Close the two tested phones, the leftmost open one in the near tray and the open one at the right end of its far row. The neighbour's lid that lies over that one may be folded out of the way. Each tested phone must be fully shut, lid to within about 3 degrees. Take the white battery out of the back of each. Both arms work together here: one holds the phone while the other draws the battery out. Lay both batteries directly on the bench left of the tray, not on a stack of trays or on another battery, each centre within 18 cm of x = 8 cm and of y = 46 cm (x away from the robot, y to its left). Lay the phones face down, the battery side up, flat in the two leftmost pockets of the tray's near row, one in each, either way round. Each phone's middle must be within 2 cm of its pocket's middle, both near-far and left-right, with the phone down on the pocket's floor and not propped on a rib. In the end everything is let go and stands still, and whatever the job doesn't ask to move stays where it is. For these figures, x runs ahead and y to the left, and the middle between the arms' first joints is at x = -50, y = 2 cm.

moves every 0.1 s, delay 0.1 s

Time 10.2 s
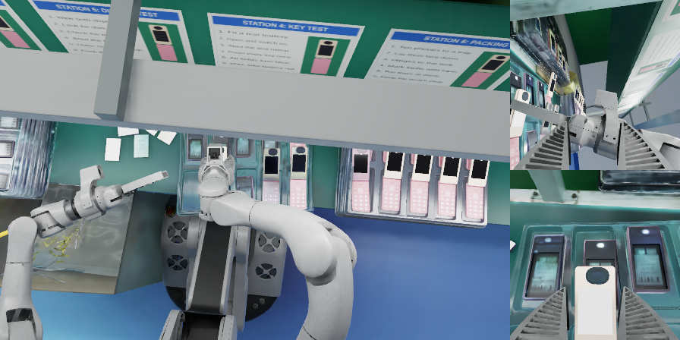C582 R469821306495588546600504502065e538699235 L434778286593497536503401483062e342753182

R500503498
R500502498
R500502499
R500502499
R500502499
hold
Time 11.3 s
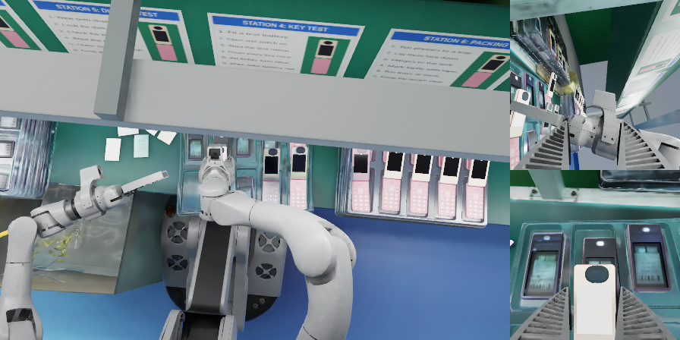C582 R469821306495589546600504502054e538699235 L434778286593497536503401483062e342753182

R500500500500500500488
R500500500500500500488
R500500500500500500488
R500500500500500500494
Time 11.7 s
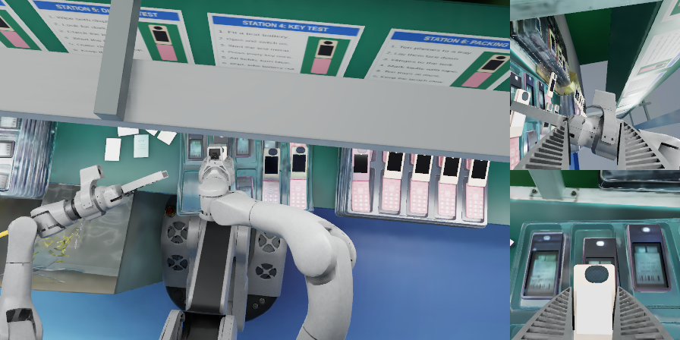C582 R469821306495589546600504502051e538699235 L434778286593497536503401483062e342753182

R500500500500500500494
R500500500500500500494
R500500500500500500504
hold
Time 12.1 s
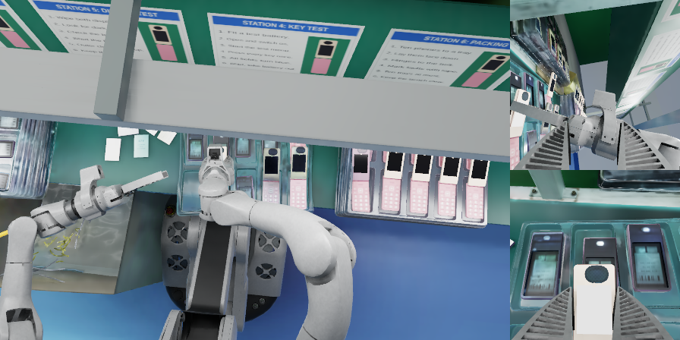C582 R469821306495589546600504502051e539698234 L434778286593497536503401483062e342753182

hold
R500486500
R500472500
R502462503501500506500
R505460505503501511500 Le493490501
R508466506503501515500 Le492488502
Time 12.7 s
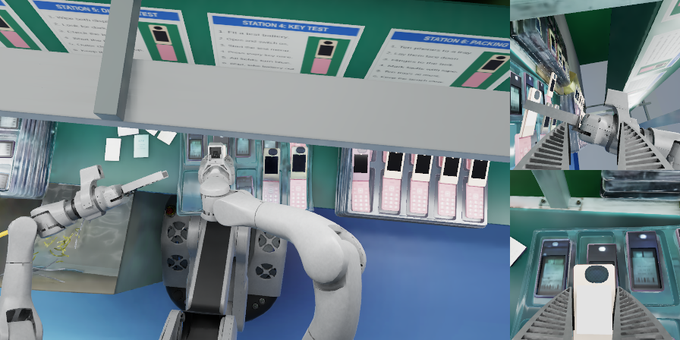C582 R469812305491588546600509503051e544694232 L435778286593496536503401483062e342753183

R510472507504501518500 L498501500
R512477506504501519500e549510467
R512479506503502519500e544515465
R512484504502502519500 Le494490502
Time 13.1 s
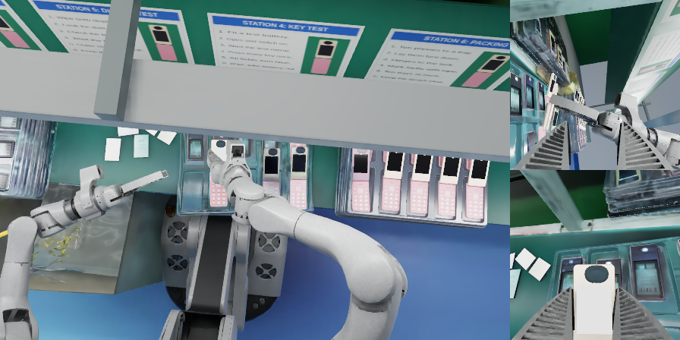C582 R471801307467579551593536504051e562695219 L434778286593497537503401483062e341750183

R511486504503501519500 Le494489502
R512488503503501519500 L498500501
R512488503502501519500
R513489504502501519500
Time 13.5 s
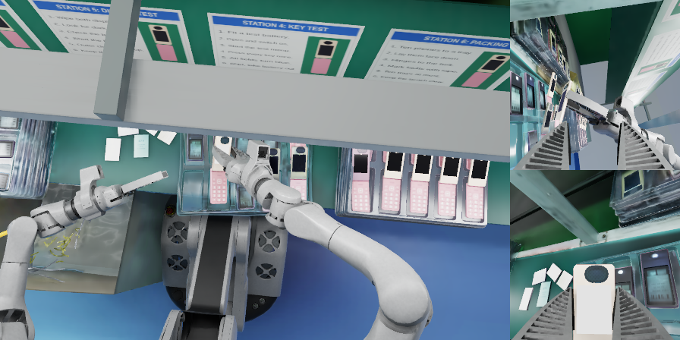C582 R474794309447565554580559507051e573701207 L434778286593497536503401483062e340748184

R513489504503502518500
R513490503502502518500
R512490503502501519500
R513491504503501518500e505523485
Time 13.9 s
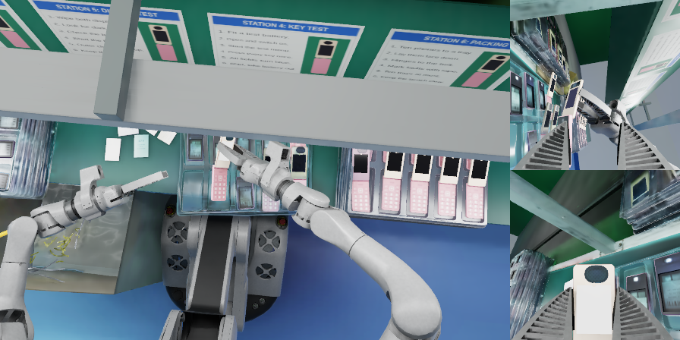C582 R478789310432547557562578509051e578708199 L434778286593497536503401483062e339748184

R512490504503501518500e503523488 Le497494501
R512493501502501519500 Le496493501
R512493502502501519500
R510493503502501517500 L515502500500505500500
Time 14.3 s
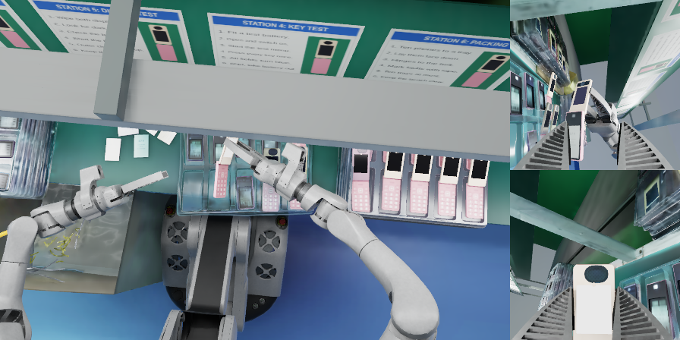C582 R481784311424527559542590513051e579715195 L434778286593497536503401483062e339747186

R508493502501500515500 L530503499500510500500
R505494501501500512500 L530499502501510500500
R505494502501500512500 L529496505501510499500
R505493503502500513500 L531499503501510499500
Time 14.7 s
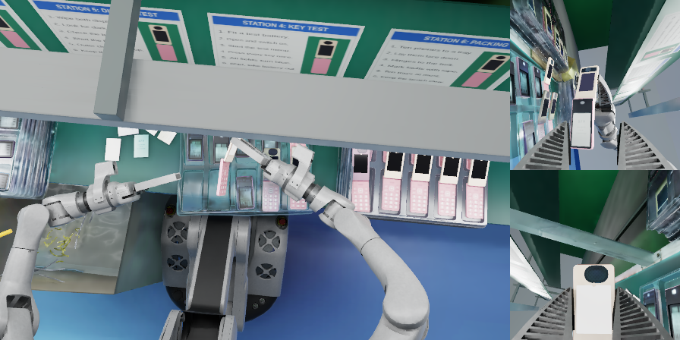C582 R484780312420507559521596516051e577722197 L446781285597497523501401484062e344748196

R505494503501500511500 L528496504501509499500
R502498501500500506500 L516496504501506500500e507489526
R502496501501500506500 L513497504501505500500e505488523
R503494502501501507500 L510498506501504500500
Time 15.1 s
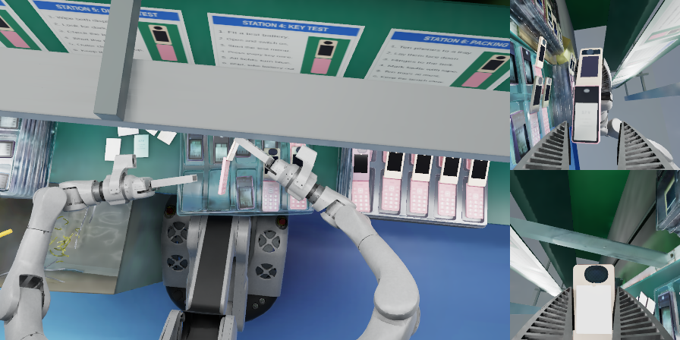C582 R486778313419497559510598518051e575726199 L456781284599496512498401484062e349748207

R503496502501501506500 L511499505501504500500
R502496502501500505500 L510499502501504500500
R501496502500500504500 L508499501
R501496502500500504500 L507500501500502500500
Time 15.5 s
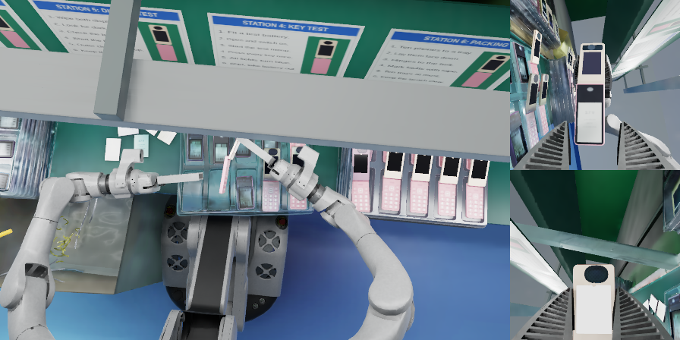C582 R487777313420492559504598519051e573729200 L460781285600496507497402483062e352746214

R501495502501500504500e498509498 L506503500e502490512
R501497502501501503500e498509497 L504501501500502500500e502488513
R502502499 L499499506
R502499500500500502500 L501499504501501501500
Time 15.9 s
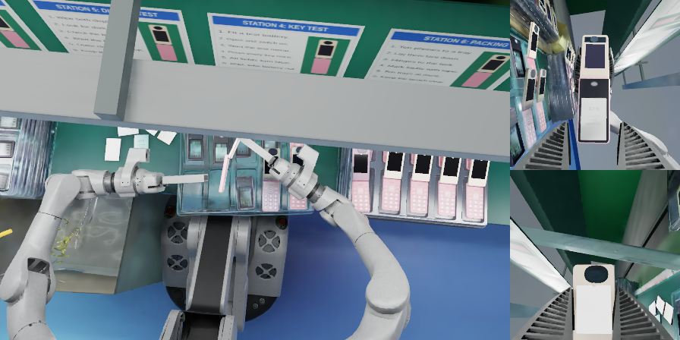C582 R487776313420489559500598519051e572731200 L462781285600496504497401483062e354744217

R502496501 L503502501
R501497501
R500497501 L499502500
R500497502 L498503499
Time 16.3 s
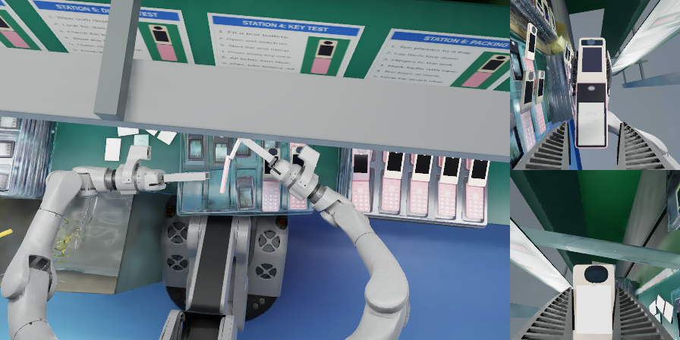C582 R488776313420488559499598520051e572732200 L464781285600496503497402483062e354743219

R500497502 L498503499
R501497501 L498502501e500496504
L499501501e501496504
L498497503
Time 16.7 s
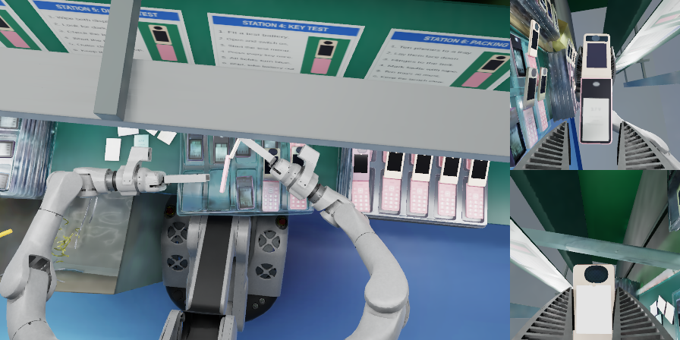C582 R488776313420487559499598520051e572732200 L464782285600497503498401484062e354743219

hold
hold
hold
hold
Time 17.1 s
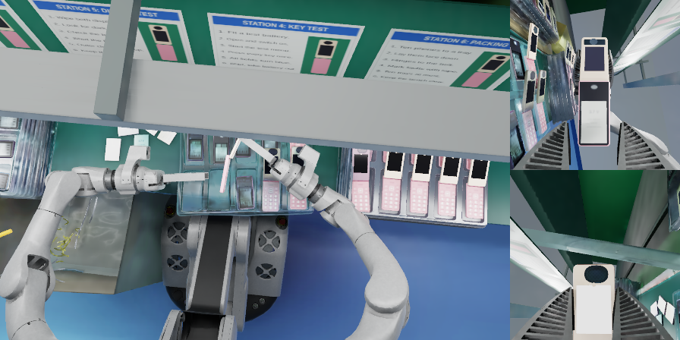C582 R488776313420487559499598520051e572732200 L463781285600497503497401483062e354742219

hold
hold
hold
L510500500
L518500500500500499500
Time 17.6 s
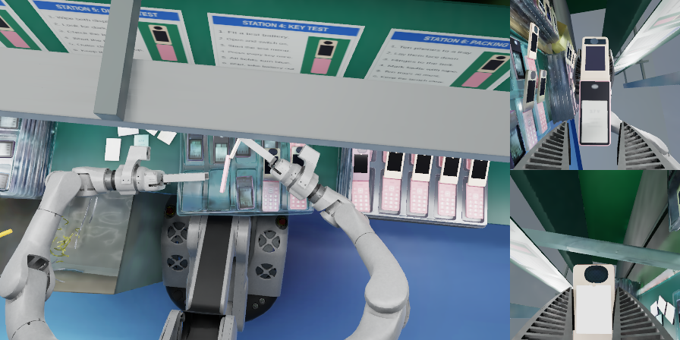C582 R488776313420487559499598520051e572732200 L464782285600497503498401483062e355743219

L521498500
L518498500
L515498500
L509499500
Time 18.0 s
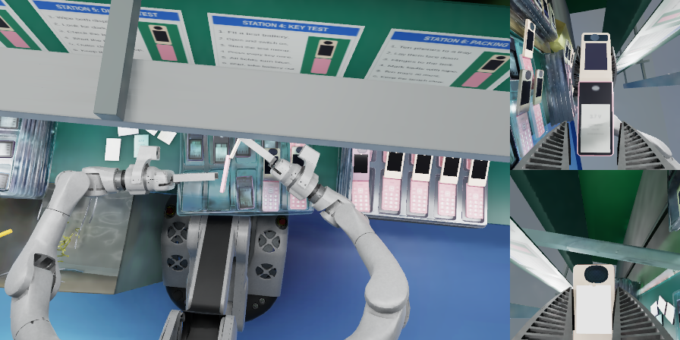C582 R488776313420487559499598520051e572732200 L471782285600496503497401483062e357745220

L507499500
L507499500
L507498500500500498500e503498504
L506498500e502497505
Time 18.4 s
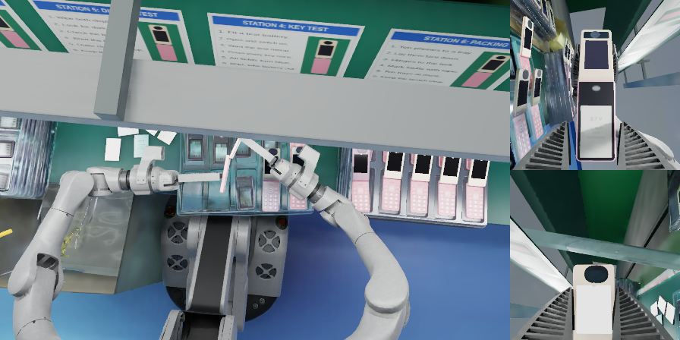C582 R488776313420487559499598520051e572732200 L475782284600495503496401484062e358745220

L504498503
L504498503
L506500500
L505500500
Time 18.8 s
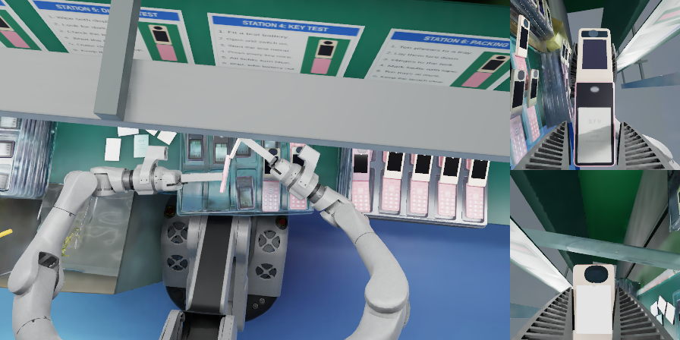C582 R488776313420487559499598520051e572732200 L476781285600495503495402483062e358745221

L503500500
hold
hold
hold
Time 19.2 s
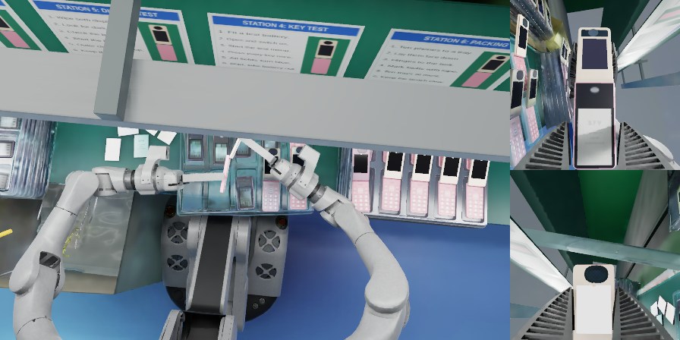C582 R488776313420487559499598520050e572732200 L477781285600495503495402483062e359745221

L500500500500500500492
L500500500500500500492
L500500500500500500484
L500500500500500500484
L500500500500500500484
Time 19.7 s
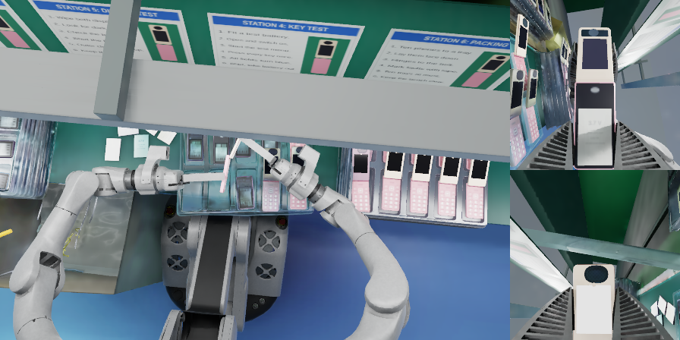C582 R488776313420487559499598520050e572732200 L477781285600495503495402483051e359745221

L500500500500500500484
L500500500500500500492
L500500500500500500492
L500500500500500500492
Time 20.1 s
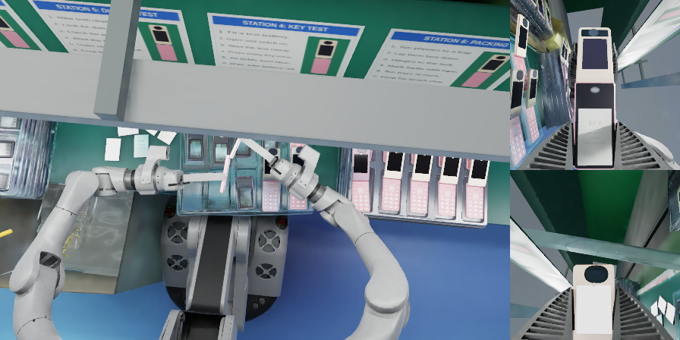C582 R488776313420487559499598520050e572732200 L477781285600495503495402483051e359745221

hold
hold
hold
R500500500500500501540
R500500500500500501540
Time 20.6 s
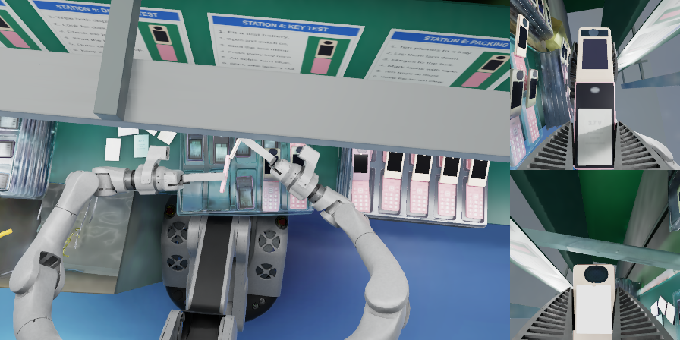C582 R488775313421486559498598520065e572732200 L477781285600495503495402483051e359745221

R499502500500500500540
R499503499500500500534
R500503499500500500524
R500502500500500500510
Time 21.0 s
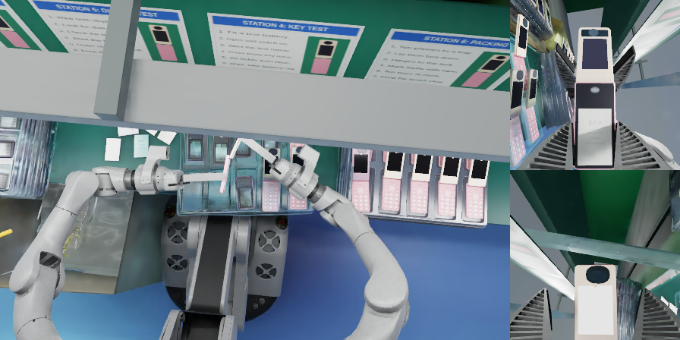C582 R488775313420486559498598520114e572732200 L477781285600495503495402483051e359745221

hold
hold
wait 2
R511500492500500499500
R521500484499500497500
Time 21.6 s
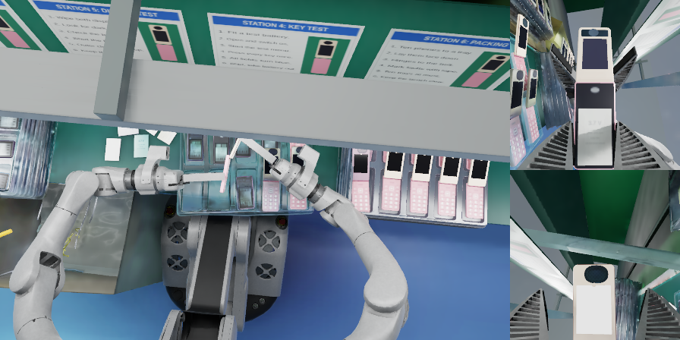C582 R489776312420486559498598520119e573730199 L477781285600495503495402483051e358745221

R512492487497499490500 L498501499501498508490
R498482496496498484500 L496502499502497515490
R490470502497497483500 L493502494503497518490
R488469503497497483500 L493505493503497519490
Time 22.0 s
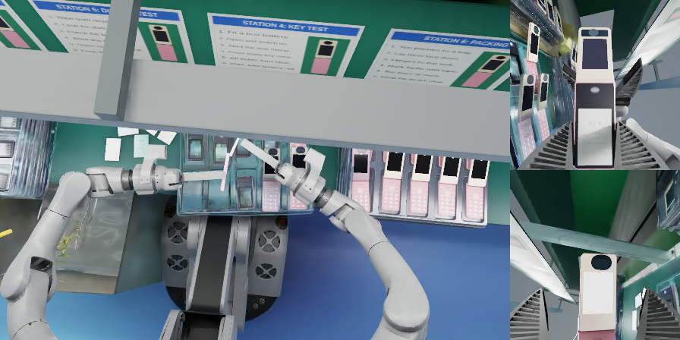C582 R489773309418506557516598514119e578721193 L476781286599511507513403481051e352742217

R486470503496496482500 L493504495503497519490
R485471502496496482500 L493503497503497519490
R484470503497496482500e502477503 L494501498503496519490
R483469503497496482500 L494499499503496519490
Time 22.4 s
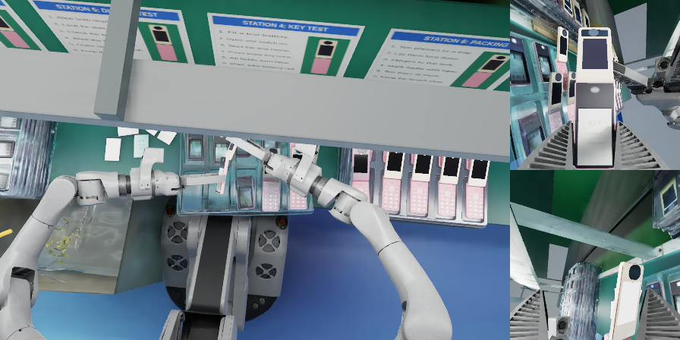C582 R484764311421531552541591509119e580710193 L474784284592537513540411479051e346736213

R477481502496497483500 L493498500504497519490
R469486504496496484500 L494499500504497519490
R467500506498497490500 L495498500504497517490
R468512508500498496500 L496497500503497516490
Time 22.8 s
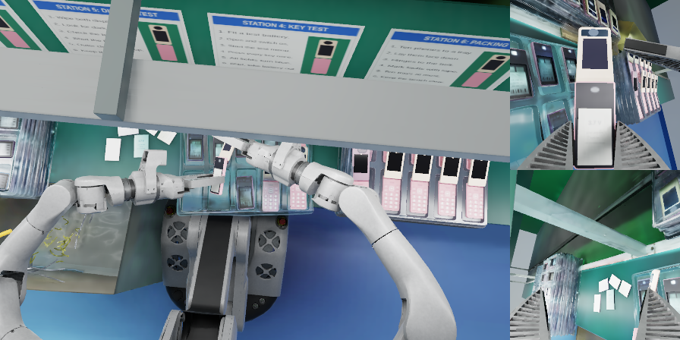C582 R475760312427548548557582505119e578703199 L471784284580557519560423478051e343730214

R478516505 L497496500502498511490
R489521499 L498495501503498512490
R497526497 L497498499503497516490
R506530491 L501494500503498510490
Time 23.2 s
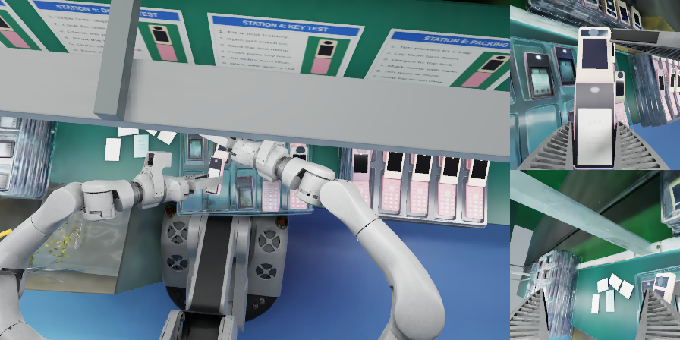C582 R468767314427549547559581506119e576704204 L468786284562574524578441479051e345725218

R512529487 L503493501e498482506
R513525484e508515484 L501498500e495479502
R511522481e509515481 L497494505
R508516486 L499495503
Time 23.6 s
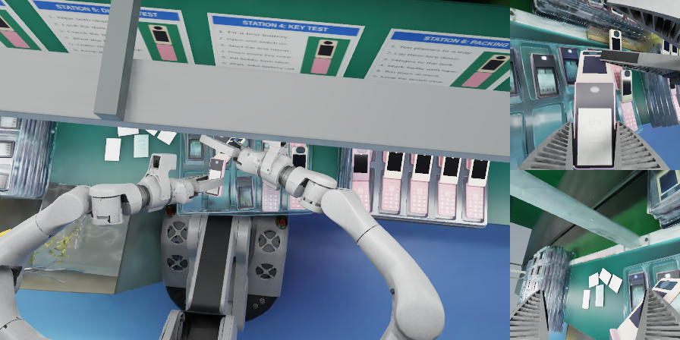C582 R472776308427550547559581506119e577708200 L469784284561575526579443479051e345721221

R504510485
R501507483 Le497486501
R501508482 Le497483502
R502506490 L498494506
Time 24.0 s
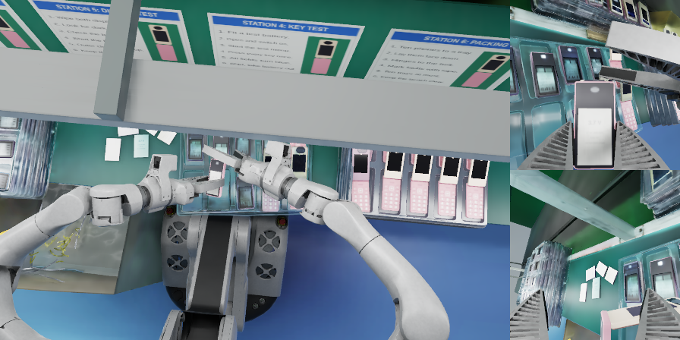C582 R472779303427549547558581506119e579710196 L470785283561575525579443479051e345719221

R503505491 L499499502
R503504490
R502503489
R502502492 Le498487501
